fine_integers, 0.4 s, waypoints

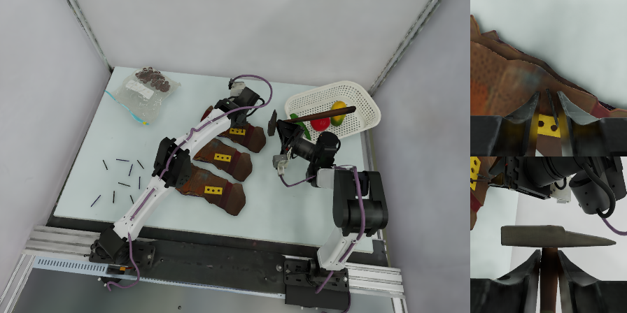R 450 -155 169, 49 87 -8, 5 6 100, 20. L 547 4 44, 66 11 -74, 16 -99 0, 20. Camera -91 -43 955, 46 3 -89, 10 -99 2
44987,-15455,16927,5482,20211,18698,1966,54702,431,4414,-28671,-2228,-11069,1980

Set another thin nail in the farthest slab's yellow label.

45011,-15435,16879,5427,20218,18688,0,54384,306,2655,-28517,-2053,-10761,2018
